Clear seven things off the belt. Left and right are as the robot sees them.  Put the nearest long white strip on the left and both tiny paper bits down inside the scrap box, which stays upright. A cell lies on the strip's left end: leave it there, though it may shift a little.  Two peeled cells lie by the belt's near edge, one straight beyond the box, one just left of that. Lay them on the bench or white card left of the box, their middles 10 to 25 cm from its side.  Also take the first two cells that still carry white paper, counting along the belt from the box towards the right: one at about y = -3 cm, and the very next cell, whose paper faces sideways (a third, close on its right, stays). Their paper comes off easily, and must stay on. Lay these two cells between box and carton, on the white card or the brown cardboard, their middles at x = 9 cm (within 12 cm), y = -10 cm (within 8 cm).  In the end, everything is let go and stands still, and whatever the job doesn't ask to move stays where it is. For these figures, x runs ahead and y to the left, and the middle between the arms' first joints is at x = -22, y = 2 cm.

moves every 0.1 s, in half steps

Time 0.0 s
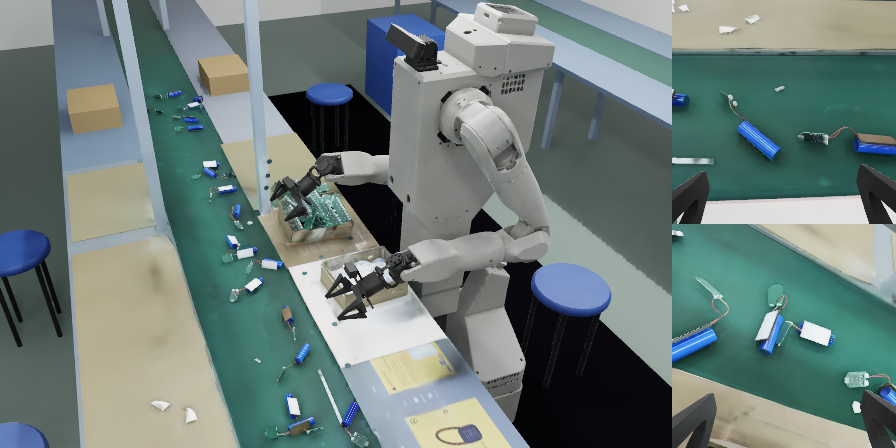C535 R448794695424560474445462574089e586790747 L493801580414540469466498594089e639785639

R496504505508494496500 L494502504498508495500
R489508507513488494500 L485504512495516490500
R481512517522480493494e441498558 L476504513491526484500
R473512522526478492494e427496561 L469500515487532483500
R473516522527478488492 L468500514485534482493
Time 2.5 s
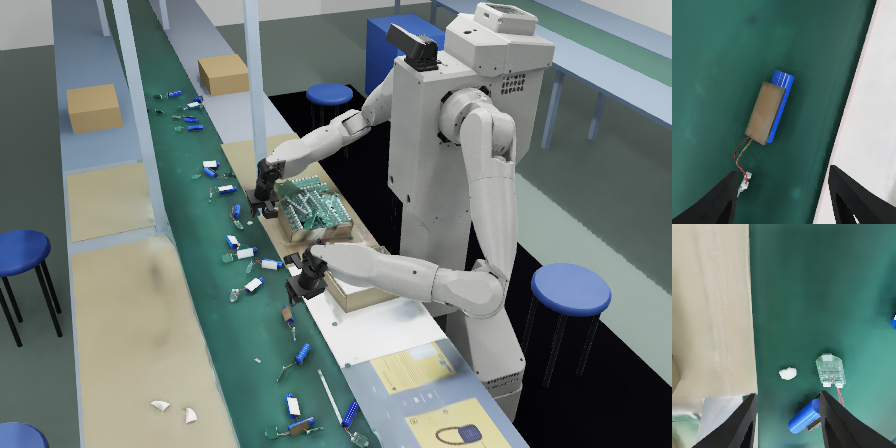C535 R425815720475595521412487454038e516766786 L468813600473594523583510555054e584765551

R469514529524484493500 L453514507478548471500e367454487
R482516521517488493500e467476503 L456512506481542474500e382464497
R488516517510492495500e474476508 L461512508486534480500e405476505
R489512519508494496500 L467510503489522488500e433486510
R481504523508498501500 L474506501493512495500
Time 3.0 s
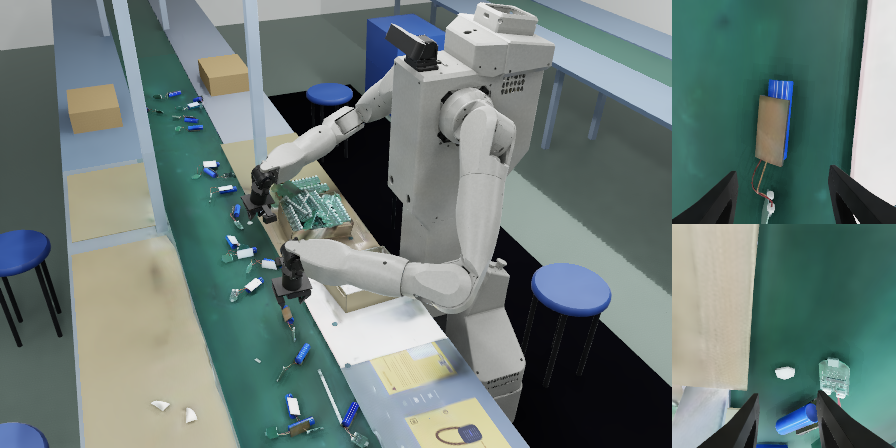C535 R423820723477593528416496446035e511763786 L462816601492598518594502535054e567761551

R488508515507498498500 L488508504496506499500
R494514511505496498500e483484505 L497516503497506497500
R493516513507496498500e482482509 L499518504497506497500
R493508514507498498500 L497512508499506497500
R488498517 L496504505
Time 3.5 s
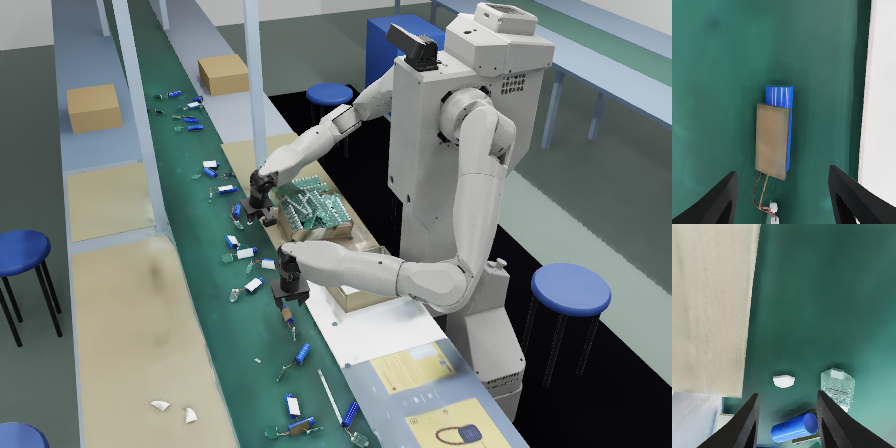C535 R422823724477593530418499443035e509761786 L462820602495598517595500531054e565761552

R492496512 L495498502e497508509
R497498509 Le497506508
R499500510 L497500503
R499500510 L501504503
R497498508
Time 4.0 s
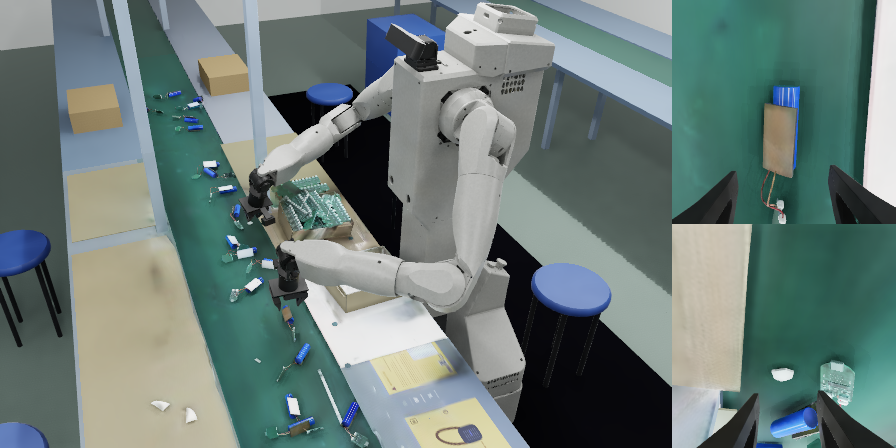C535 R421822725477592531418499443035e508761786 L460819602494599516595501530054e564761552

hold
hold
hold
hold
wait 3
R493518513500508500500 L499510502500502500500
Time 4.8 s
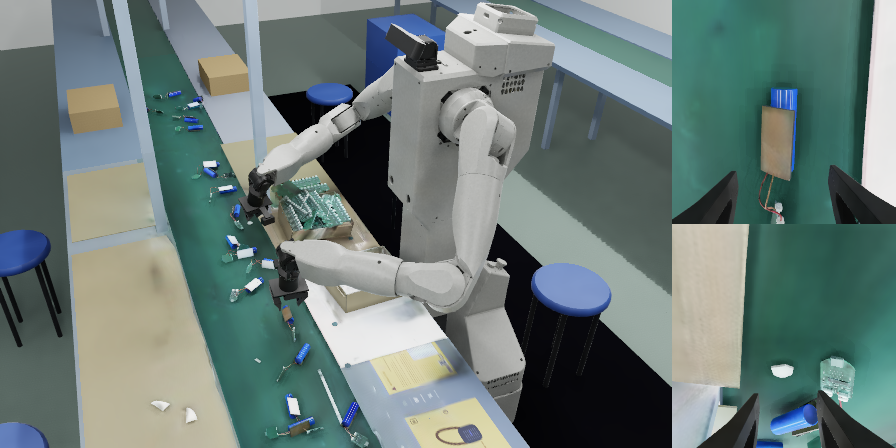C535 R420822726478592532417499444035e508760786 L461820602495599516595500530054e564762553

R486534527500516500500 L496520505500506500500
R486542527500514500500 L493532508500508500500
R488538515498508499500 L492540512500508500500
R494526506e494496498 L495540513
R499516502e492492504 L499536510
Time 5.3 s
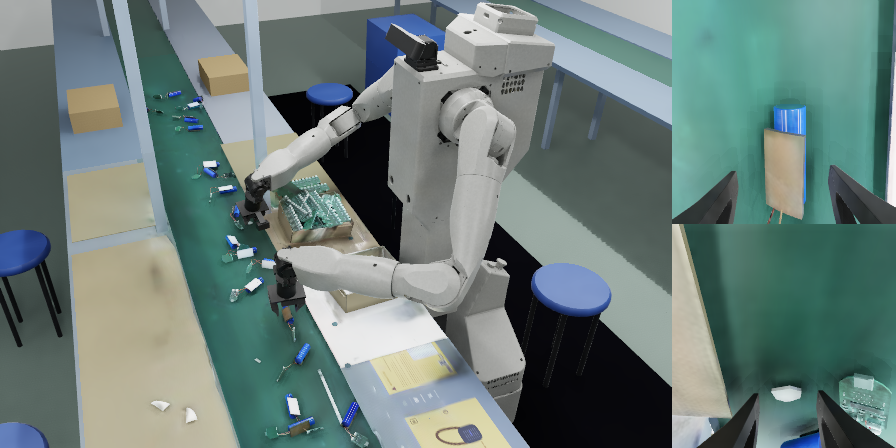C535 R418831731481592534413500451035e508762784 L459827604495598517597500525054e562764556

R499510502 L500526506
R494506504 L501520503
R497508503 L499514502
R497512503 L499512502e502512513
R497514503 L499508502e502512511
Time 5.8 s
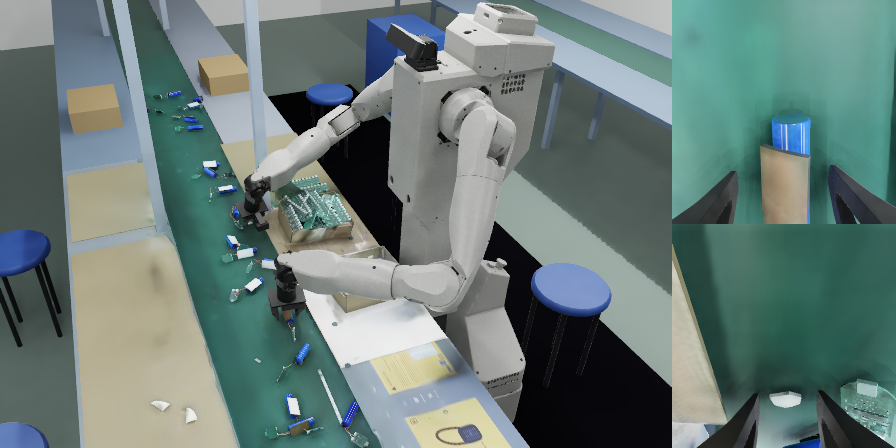C535 R417831732481592533413499451035e507761785 L459831604495599516597500525054e563766558

R496514505 L502506505
R499512504500500500465e495494502 L502500501500500500460
R499512502500500500465e495494502 L500500500498500499460
R503510503501500498480 L498498499498500499460
R509512505501500498485 L498498499500500500474
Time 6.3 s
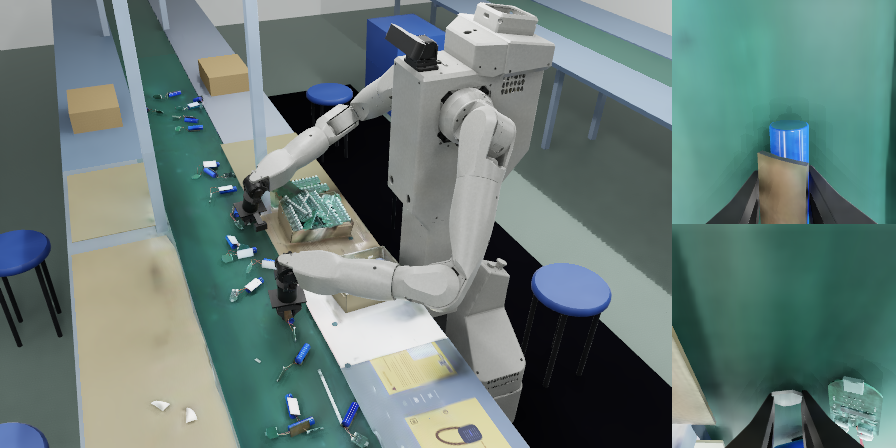C535 R415831731479592533413498450017e506760785 L459832605496598517597500525027e563767559

R507512505501500498485 L500500500500500500474
R509512505501500498485 L500500500500500500474
R512490496 L500480500
R517468489 L500460500
R520444479 L498434499
R511424468 L494422492
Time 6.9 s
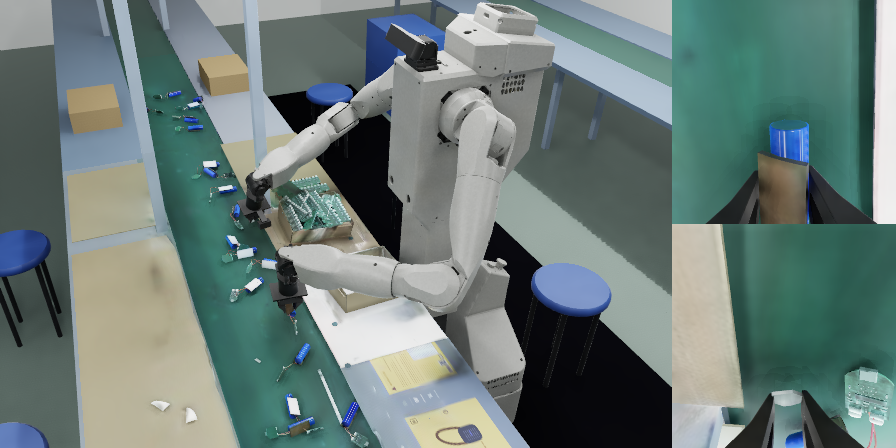C535 R420827730482592535413501451017e506759786 L461825606498598517597498524027e562765557

R502448475 L491446488
R492474487e487486506 L491476490
R495492496e490490503 L499498496
R498494499 L504504499
R497494497 L503502499
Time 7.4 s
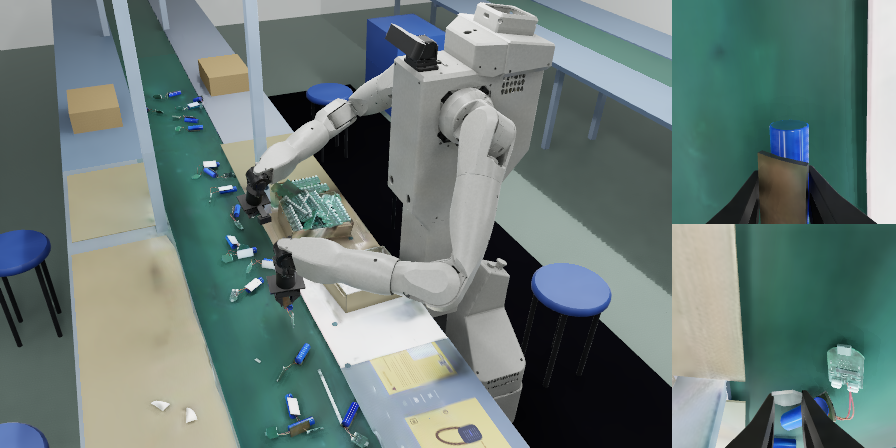C535 R420821728481592534413500450017e504756787 L459819605496598517597500524027e562763555

R497494497
R499496496
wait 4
R517496476497496497490 L519500494
R534490453494492494490 L536500487
R543488437493490491490 L552502480500498500490
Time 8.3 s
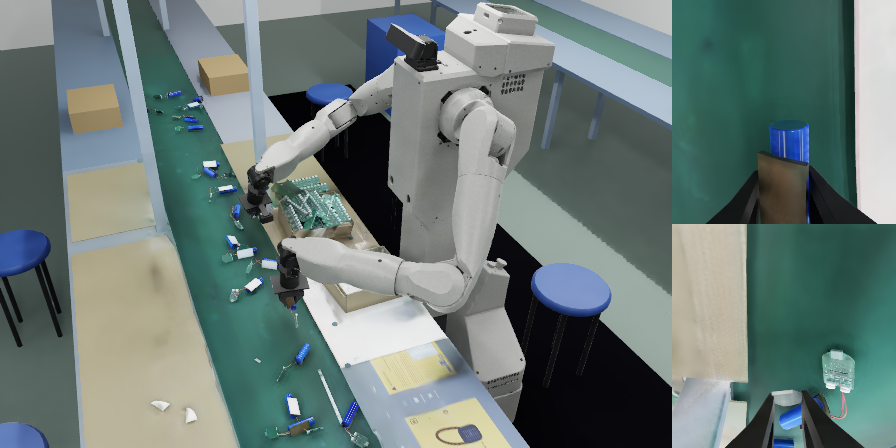C535 R423819723481593531414500448017e504756787 L463819604495599516597501524027e565762553

R545490431492488493490 L557506478
R547492432492488493490e486494493 L558504480
R530492456494492494490e481484500 L538500488
R522484461495492496490 L537500485500498500490
R517474457494494498490 L544498484
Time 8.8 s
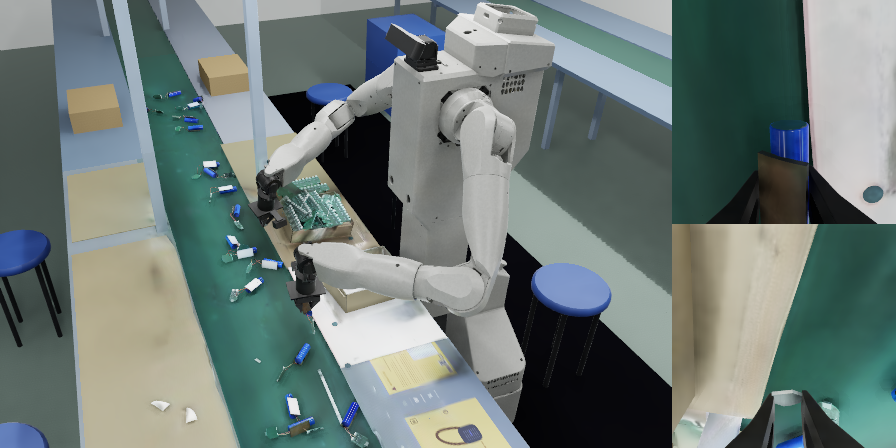C535 R433818710486596524419503441017e502756785 L474819600495599516597501526027e576761548

R533480442493490495490 L555496483500498500490
R529492453494492494490e479490493 L542502483e542502494
R535494449494492494490e475486491 L543506486e544504496
R528482451495492496490 L546504491
R526472444492490497490 L558502491503500499490
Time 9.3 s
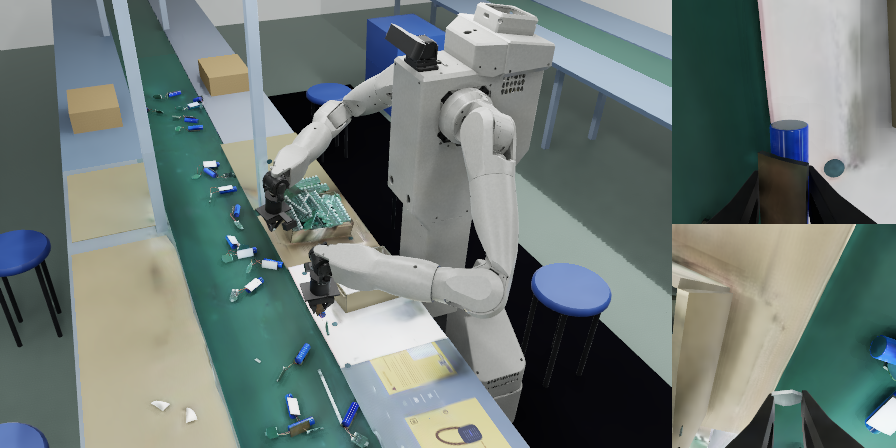C535 R442815698489598519423504436017e499755783 L484819596494599516596501527027e587760545

R522484455493492495490 L546504484
R532490452494492494490e477490488 L541502480
R541490449494490492490e472484488 L546500484
R539482444494490494490 L554496485500498500490
R513476458494494500490 L543502486e542494496
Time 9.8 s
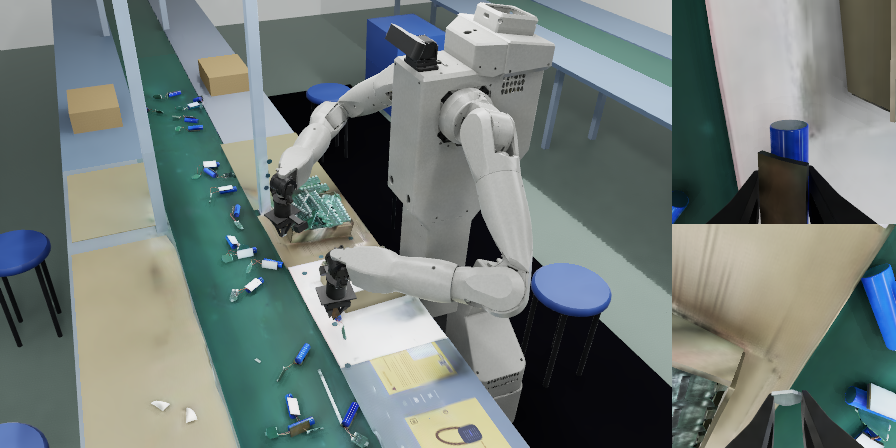C535 R451813685494599513429505430017e495755779 L495819591495599516596501529027e598755541

R527484454492492497490 L544504488e543494498
R544490452492490493490e477488486 L546504491
R555488445493490491490e472484482 L559502489
R531486460495492496490 L546504484
R517476457492494499490 L542502483500498500490
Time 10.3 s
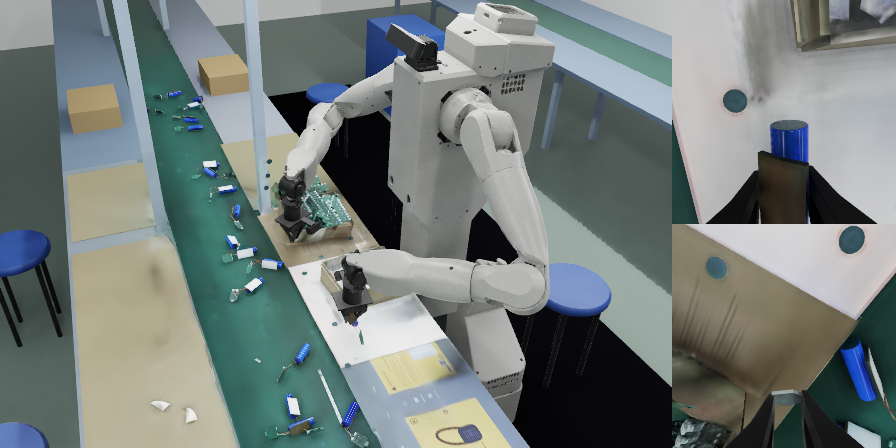C535 R461810675499600508434505425017e491754775 L506819587495599515595500530027e608751538

R537482454493492495490e479490482 L544498488
R557486448493488491490e474488478 L557498484
R539488461496490494490 L548506485
R525480460492494499490 L547506487499500496490e538478494
R539484456492492497490 L546500489e542474494
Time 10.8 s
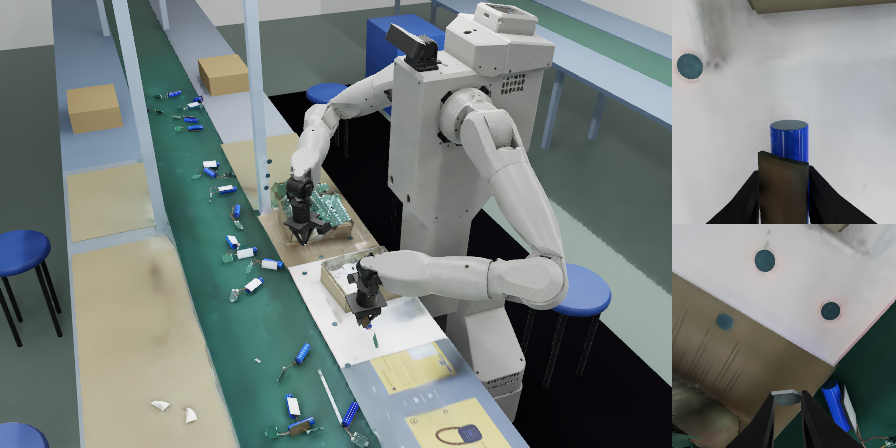C535 R470807665503600503440504420017e487753771 L515819584494599515595501532027e617744536

R558486450492490493490e477492475 L553498487500500500490
R544490460494492494490e471482479 L551508488
R538486465495490496490 L550510490
R529476455492492497490 L546510489502498501490
R550484448492490493490 L553508483
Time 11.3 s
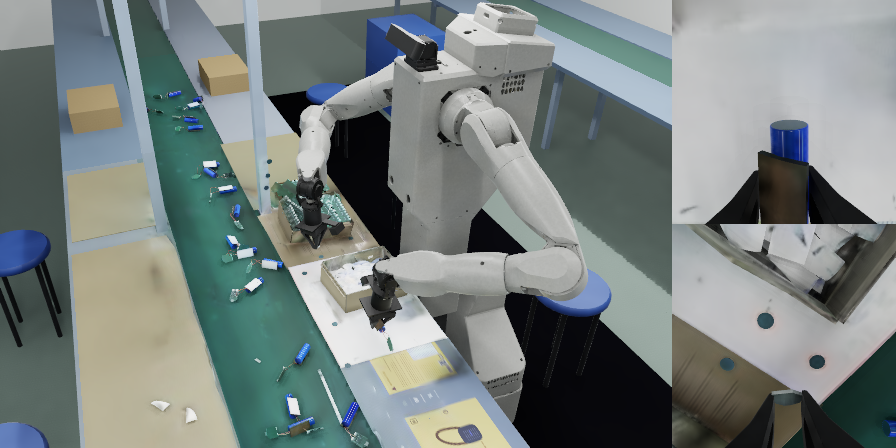C535 R481805656508600498446502416017e484752765 L526819580492599515594502533027e626735533

R544490458494492494490e480490474 L547512487
R549496464494492494490e477488475 L538516494
R543496462493492495490 L529520497
R542490447491490497490 L532524494
R540496459493492495490 L527518495
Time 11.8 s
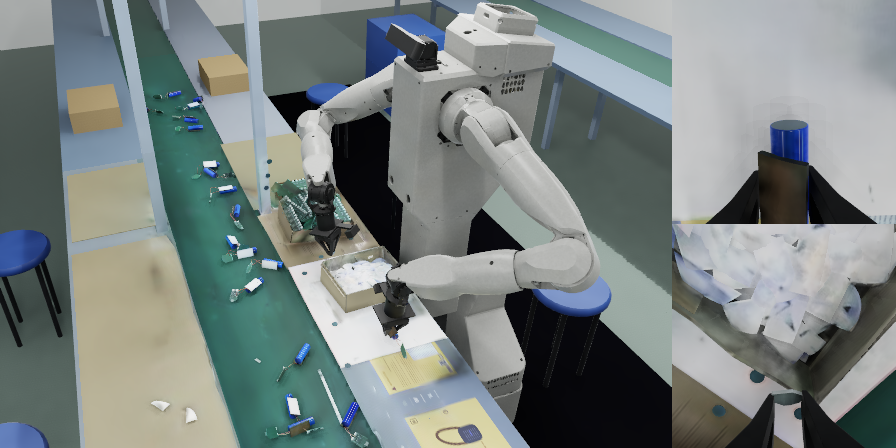C535 R494804645514599493452500412017e481754758 L535824578494599515594501533027e630728531

R540518465496492494490e494506470 L516516497
R538540469496492494490e497510471 L505518498
R538546471498492495490 L505520498
R523542470 L504516501
R517548481 L504514506
